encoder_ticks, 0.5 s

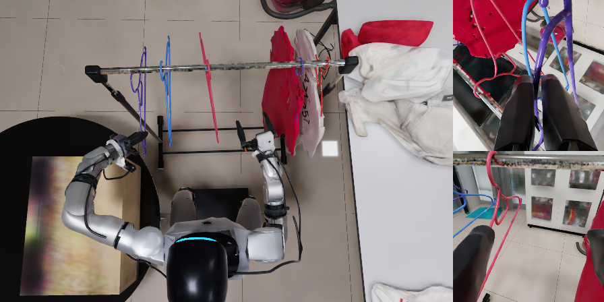R joints -3 -10 -4 -26 16 32 11, 352 -141 908, 95 29 -9, 29 -96 -2, 77. L joints -80 83 -117 15 61 -9 44, 330 201 858, 56 -68 -47, 37 72 -59, 4. Camera 86 -25 1863, 18 -4 -98, -3 -100 3
2016,1931,2005,1756,2234,2411,2179,77,1133,2991,714,2224,2738,1950,2551,4

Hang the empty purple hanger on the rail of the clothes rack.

2016,1931,2005,1756,2234,2411,2179,77,1230,2733,731,2620,2672,1883,2678,0
